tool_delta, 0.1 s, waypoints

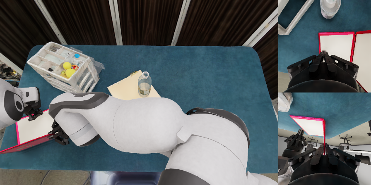R -374 734 83, -83 50 -24, 34 13 -93, 5. L -497 811 202, 2 100 -5, 33 -5 -94, 2. Camera 856, 0 93 35, 100 0 0

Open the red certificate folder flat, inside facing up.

R516470490496499501495 L500499512499500500498
